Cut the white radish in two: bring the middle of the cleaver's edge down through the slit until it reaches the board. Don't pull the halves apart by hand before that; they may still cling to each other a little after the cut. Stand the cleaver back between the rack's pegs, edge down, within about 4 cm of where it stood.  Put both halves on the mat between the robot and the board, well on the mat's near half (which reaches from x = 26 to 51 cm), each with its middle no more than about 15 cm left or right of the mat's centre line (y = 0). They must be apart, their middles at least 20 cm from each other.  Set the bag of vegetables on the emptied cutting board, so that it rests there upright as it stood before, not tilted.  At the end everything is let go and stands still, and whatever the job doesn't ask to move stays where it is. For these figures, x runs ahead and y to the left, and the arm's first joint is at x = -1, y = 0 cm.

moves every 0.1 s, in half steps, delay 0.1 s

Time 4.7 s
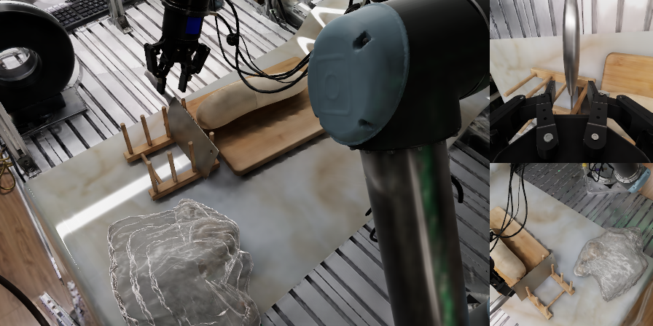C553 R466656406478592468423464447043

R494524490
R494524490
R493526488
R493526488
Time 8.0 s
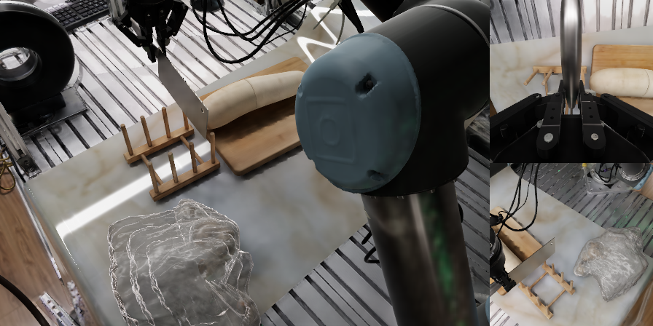C553 R463630403499600495418496443017

R517500523504500502490
R557504576510502504490
R616510633518504507490
R655510662524504509490
R662508645524504507490
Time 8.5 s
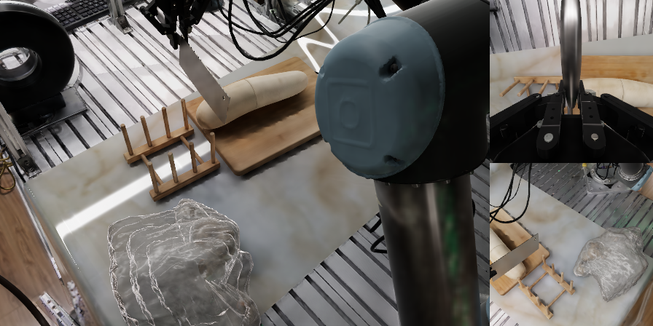C553 R476632418496600502417498445017

R620504597518504503490
R560502543510502502490
R514498509
hold
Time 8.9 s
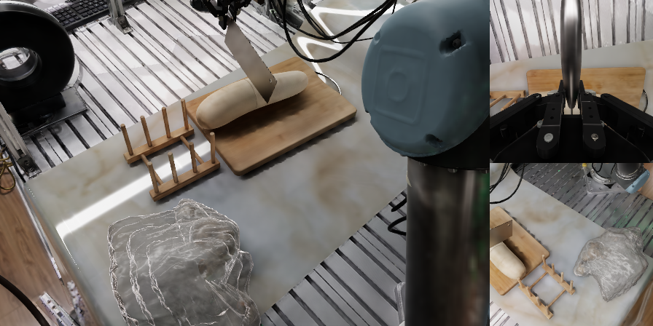C553 R495633435493599513416501446017

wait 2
R502510498500500498490
R502522496
R502532496502502496490
R500522496
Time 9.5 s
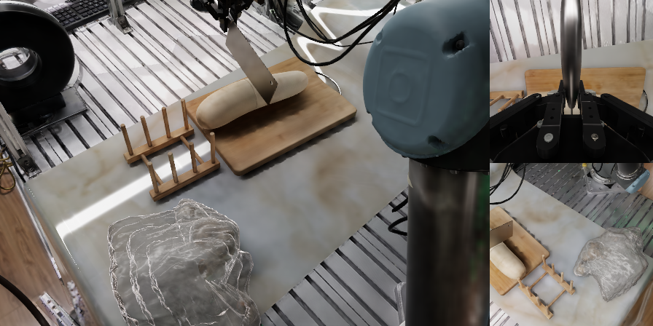C553 R495636434494599513416502446017

R500520498
R500522500
R498532500
R498532500
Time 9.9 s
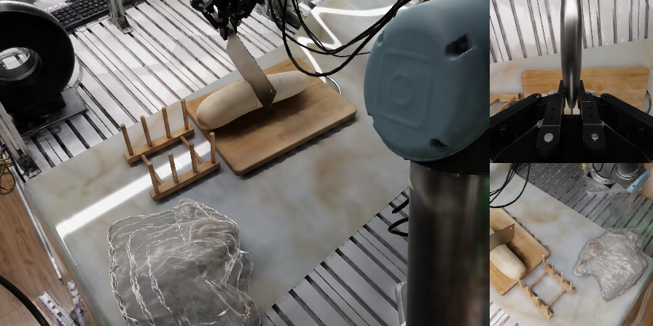C553 R495640434495599514415503447017

R500534498
R500536498
R500532498
R498528500
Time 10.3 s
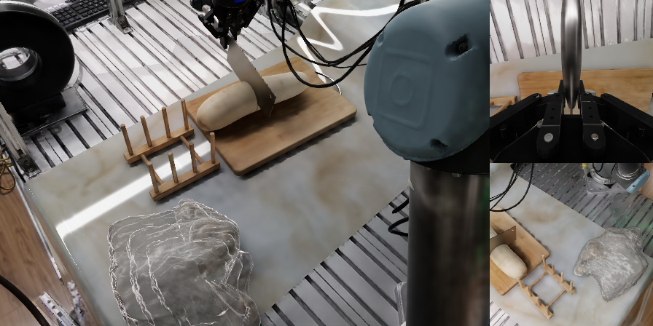C553 R495646434495599514415503447017

R500530498
R500534498
R500532498
R498528500
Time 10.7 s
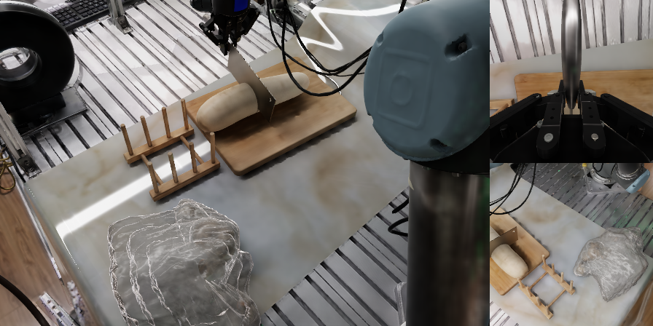C553 R495650434495599514415503447017

R500528498
R500526498
R500524498
R498520500
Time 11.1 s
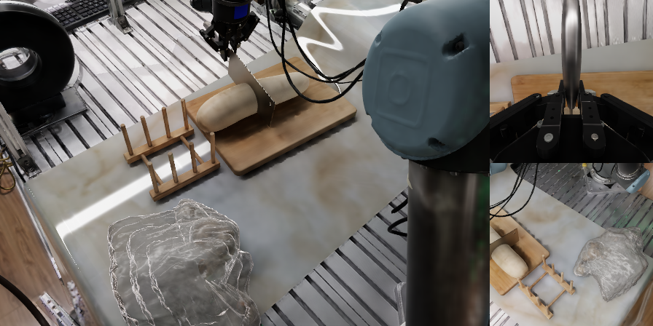C553 R495654434495599514415503447017

R498518500
R500518498
R500514498
R500512498
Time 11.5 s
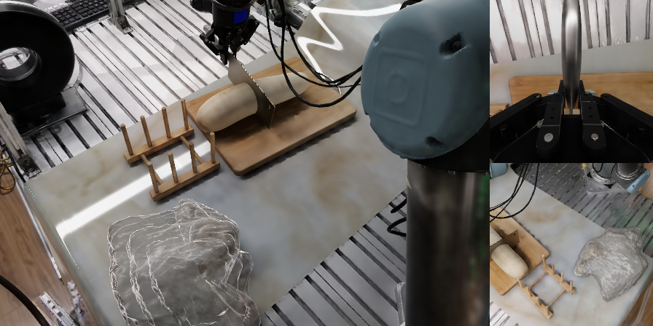C553 R495656434495599514415503447017

R498510500
R500512500
R500514500
R500514498
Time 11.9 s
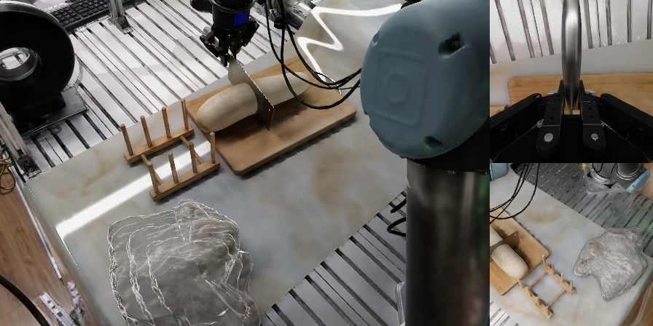C553 R495658434495599514415503447017

R500512498
R500512498
R500510500
R498510500
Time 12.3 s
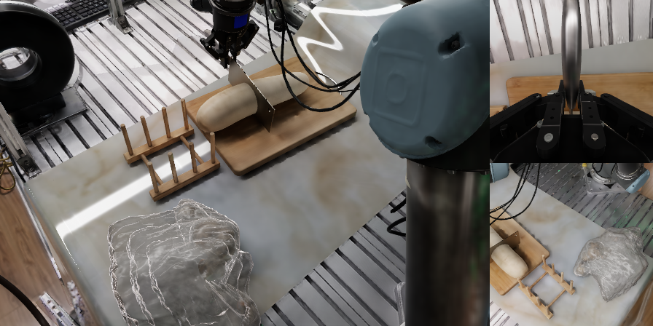C553 R495659434495599514415503447017

R500512500
R500512500
R500512498
R500510498
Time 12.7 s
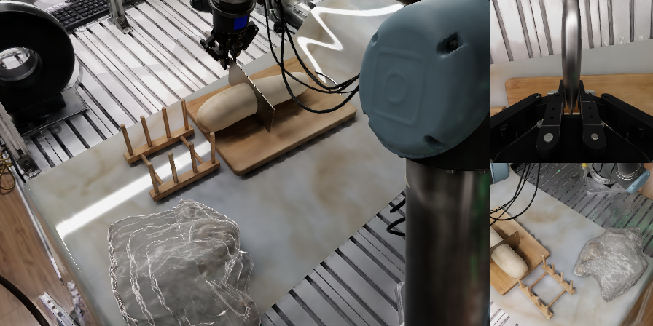C553 R495660434495599514415503447017

R500512498
R500512498
R500512498
R500508498
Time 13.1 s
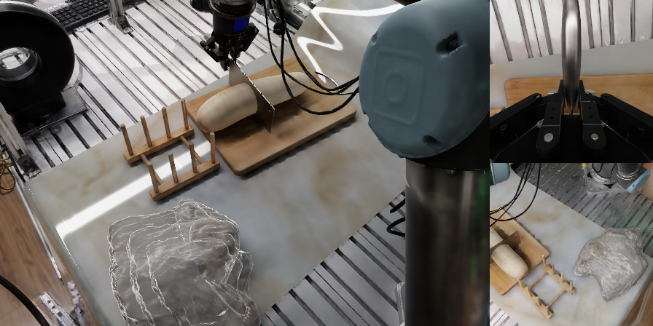C553 R495661434495599514415503447017

R500508500
R500506498
R500506498
hold
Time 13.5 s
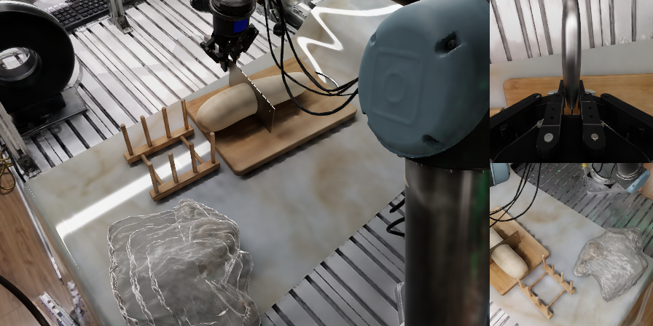C553 R495661434495599514415503447017

hold
R500480500
R500458500
R498416500
R498386502
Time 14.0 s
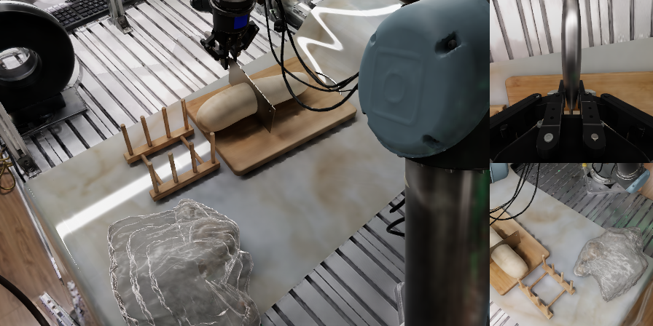C553 R496658434496599513415503447017

R494368498
R492372496
R481402485
R475430477
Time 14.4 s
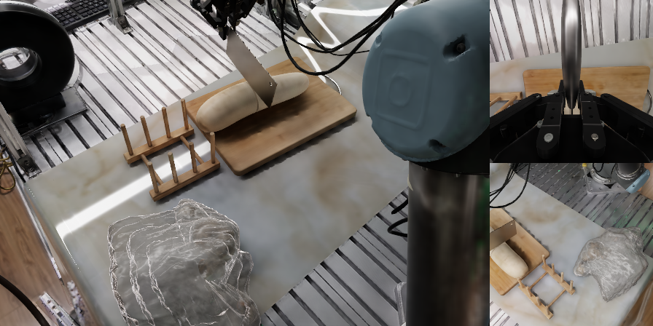C553 R494636433495599513415503447017

R481472481
R492482494
R500492502
R500492502
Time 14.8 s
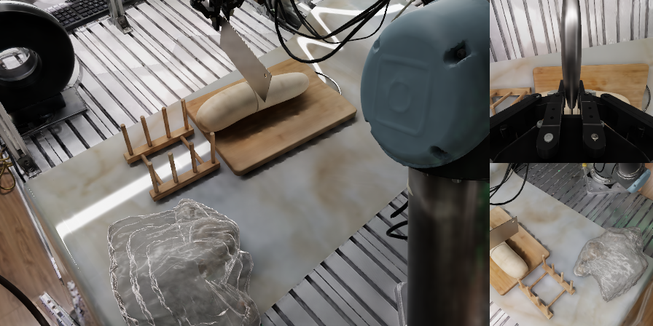C553 R491631431495599513416503447017

R500494500
R500494500
R502494500
R500496500
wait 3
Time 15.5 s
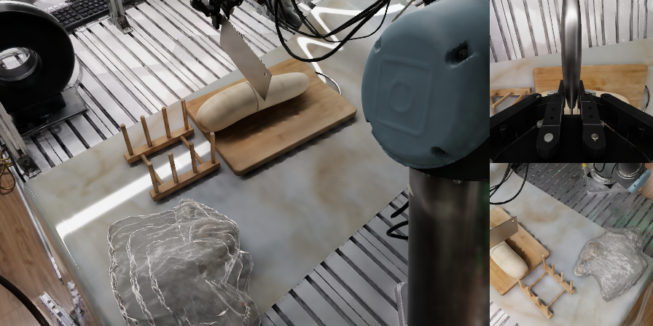C553 R492630431495599514415503447017

R439512443490496502490
R334532327474490501490
R349532340476490501490
R373532347480492499490
R453516436492496500490
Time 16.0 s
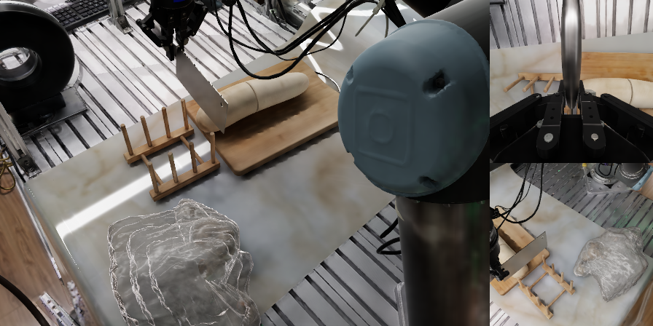C553 R470634408494600502418496443017

R462512448492498500490
R500504500
R500504502
R500506502
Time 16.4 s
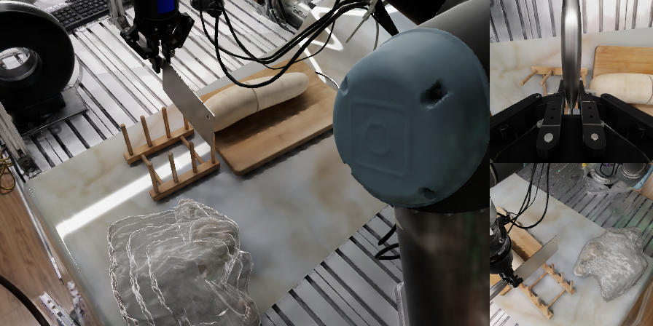C553 R465635400494600499419494442017

R500506502
hold
hold
hold
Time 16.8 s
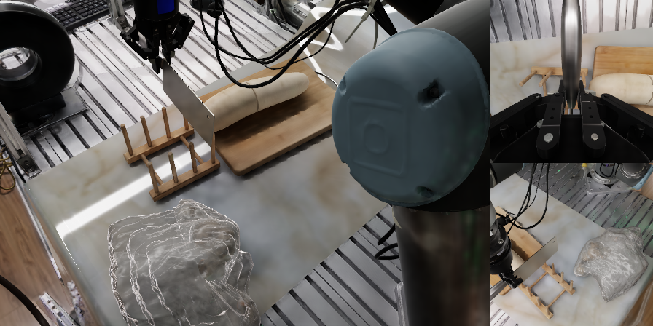C553 R465636401494600498419494442017

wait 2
R502512500498500502490
R502524500496498504490
R502532500496498506490
R500514500498500506490
R500514500498500506490
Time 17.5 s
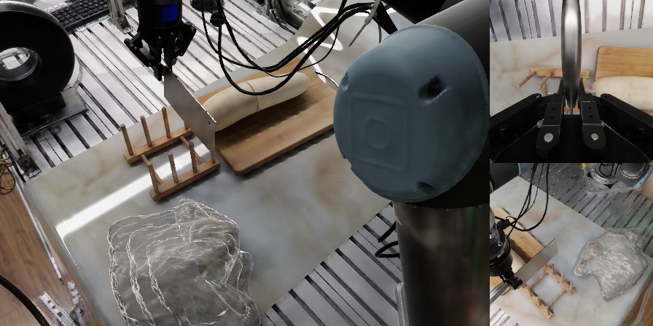C553 R465640401492600496419491442017

R500518502496500506490
R500528500494500508490
R500524500496500508490
R502526500496500508490
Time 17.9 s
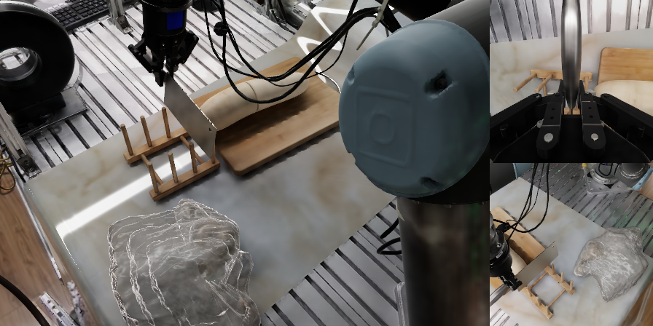C553 R465645401488599493420486442017

R502526502496500508490
R502528502494500508490
R500524500496500506490
R500524500496500506490
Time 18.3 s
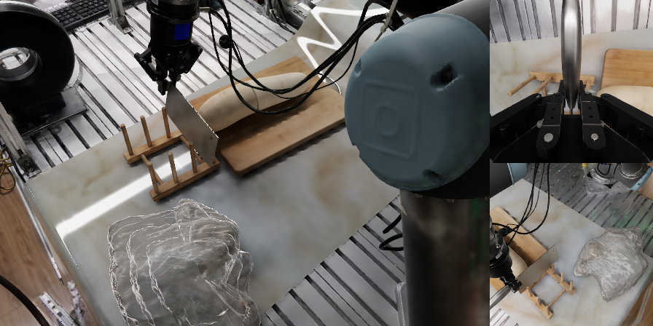C553 R465651401483598490420480443017

R500526500496500508490
R500528502494498508490
R500526502496498508490
R500526502494500508490
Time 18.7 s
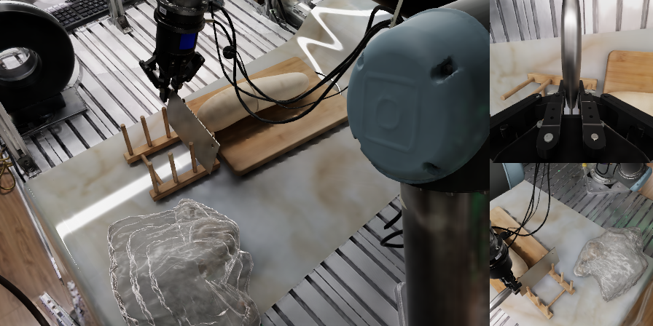C553 R465656401478597487422475443017

R502530500494500508490
R500522502494500508490
R500518500
R500512500
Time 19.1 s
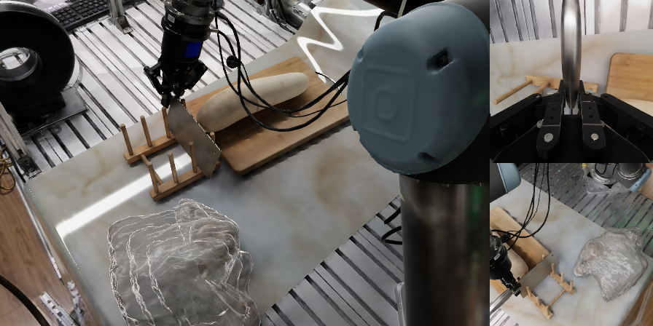C553 R465661401474595484423469444017

R500506500
hold
R500500500500500500523
R500498500500500500523
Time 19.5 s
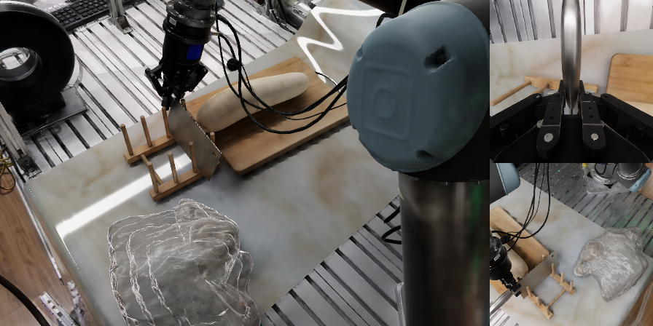C553 R465662401473595483423469444017

R500498500500500500523
R500498500500500500515
hold
hold
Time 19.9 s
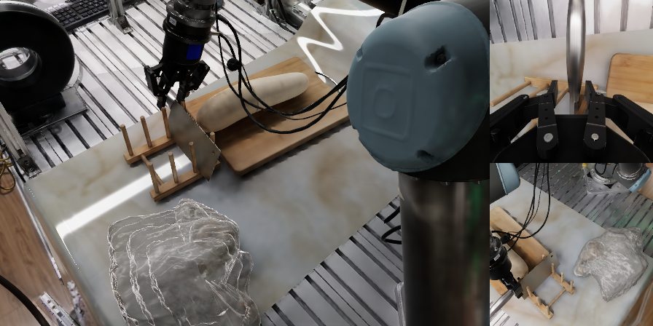C553 R465662401473595483423469444040

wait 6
R506478504
R512454509
R529418519502494500500
R539398522504488498500
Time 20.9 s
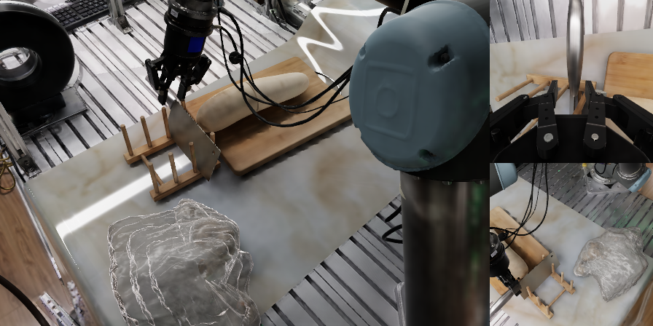C553 R467656402473595483423469444040

R543414520506482498540
R537444514506480498540
R522480507504486500540
R508490504502494500534
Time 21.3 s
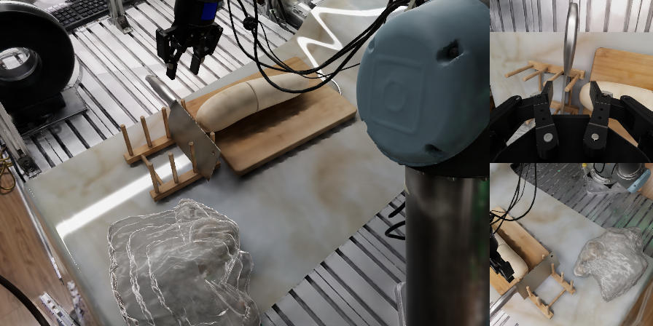C553 R474643406476596483429471435059

R502500500500500500521
R500500500500500500508
hold
hold
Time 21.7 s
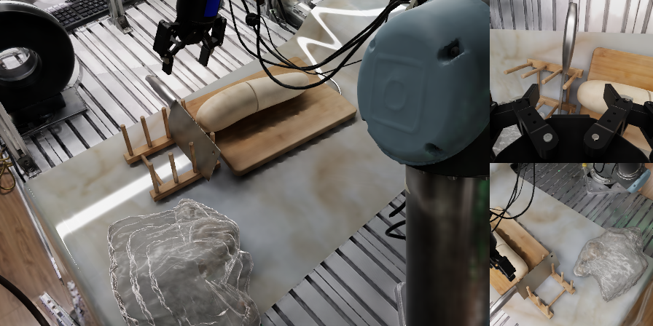C553 R474642406476596483430471434086

hold
R502500500
R508502504502494500500
R518506509506486500500
R531510515510478500500
R539512516512472499500
R547514520512466497500
